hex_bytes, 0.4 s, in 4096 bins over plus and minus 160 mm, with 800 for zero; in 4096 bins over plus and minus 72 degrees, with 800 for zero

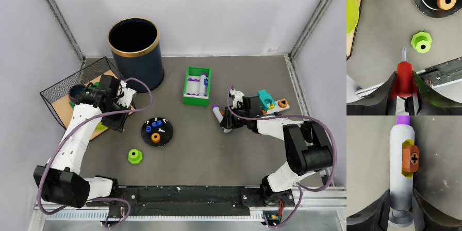R 206 939 480, -49 71 51, 87 35 35, 32. L -231 777 381, 11 96 25, 91 1 -42, 22. Camera 965, -3 87 48, 100 3 0

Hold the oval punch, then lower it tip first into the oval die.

79A6F867F7597957B8FFF800800800800800800FFF
